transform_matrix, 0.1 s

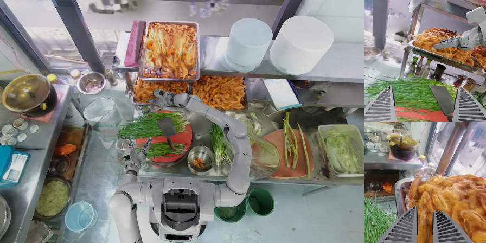R 664 222 384, 42 70 -57, 91 -33 25, 30. L 355 251 371, 93 -3 -38, 9 -95 30, 119. Camera -145 6 1602, 46 0 -89, 4 -100 2
right matrix: 0.011 0.908 0.420 0.664 0.626 -0.334 0.705 0.222 0.780 0.255 -0.572 0.384; gripper: 0.030
left matrix: 0.365 0.092 0.926 0.355 0.309 -0.951 -0.027 0.251 0.878 0.296 -0.376 0.371; gripper: 0.119

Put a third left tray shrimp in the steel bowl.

right matrix: 0.010 0.903 0.429 0.665 0.626 -0.341 0.702 0.224 0.780 0.261 -0.568 0.381; gripper: 0.031
